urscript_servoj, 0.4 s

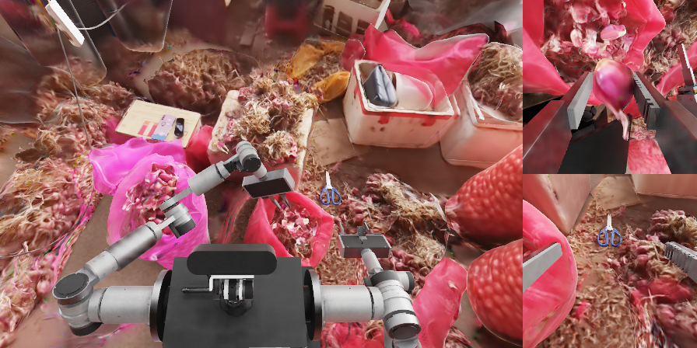R joints 66 -68 -67 -138 28 65 1, 320 -418 330, 79 -4 -61, -1 -100 5, 92. L joints -150 -123 142 -50 -57 89 -61, 364 -145 410, -23 -45 -86, -5 -88 48, 33. Camera -94 -40 1437, 50 -2 -86, -1 -100 2
servoj([1.1432, -1.1940, -1.1775, -2.4049, 0.4813, 1.1334, 0.0228]) # right
rq_move(0) # right
servoj([-2.6238, -2.1495, 2.4701, -0.8759, -0.9883, 1.5493, -1.0718]) # left
rq_move(164) # left

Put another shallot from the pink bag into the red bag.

servoj([-2.5410, -2.2018, 2.6101, -0.5692, -1.0319, 1.2445, -1.3118]) # left
rq_move(255) # left
